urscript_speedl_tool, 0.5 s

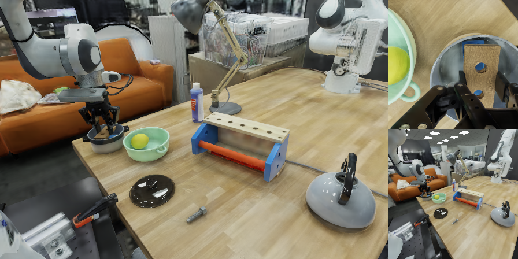R -336 383 720, 1 100 -3, -99 1 11, 40. Camera 446, -2 48 88, 100 5 0

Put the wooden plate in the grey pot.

speedl(in_tool([0.000, 0.001, 0.034, 0.00, 0.00, 0.00]), a=5)
rq_move(255)
